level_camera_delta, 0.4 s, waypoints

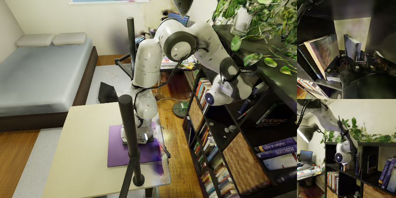R 640 615 652, 92 17 34, 34 3 -94, 55. Camera 1156, 0 72 69, 100 0 0

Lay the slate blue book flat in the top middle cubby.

R529508506496500499459
